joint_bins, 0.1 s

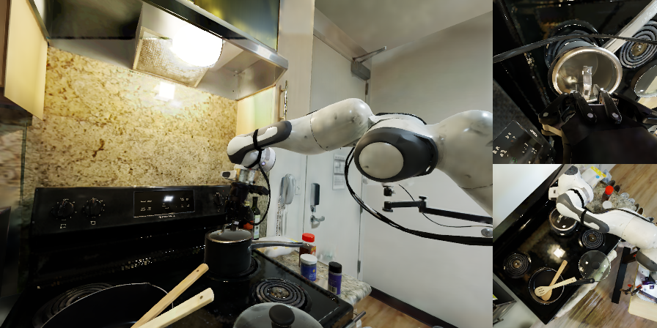R joints 8 42 -36 -70 39 104 -87, 732 -142 144, 10 22 -97, -86 51 3, 38. Camera 351 498 373, 46 -89 1, -89 -45 5

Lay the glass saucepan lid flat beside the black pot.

128 128 128 128 128 128 127 0
